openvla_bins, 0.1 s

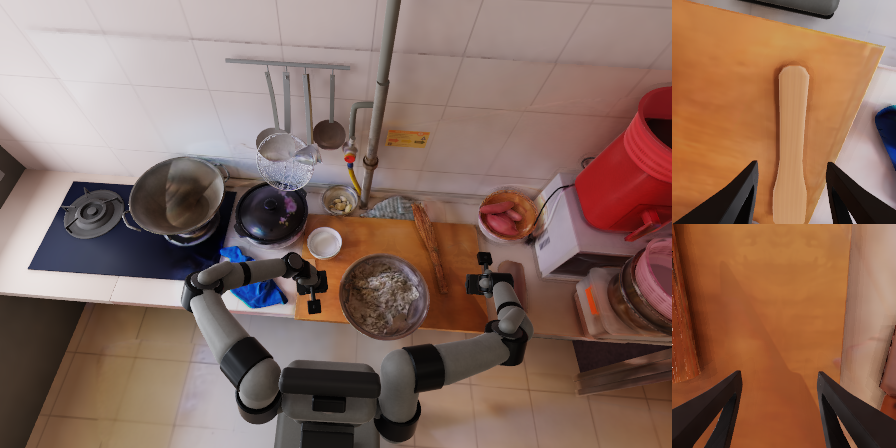R 493 218 1322, -2 18 98, 100 6 1, 52. L -82 231 1301, -2 49 87, -99 10 -8, 45. Camera 1343, 2 -49 -87

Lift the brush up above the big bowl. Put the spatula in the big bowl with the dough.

118 122 130 131 126 125 151 128 128 128 128 128 128 131
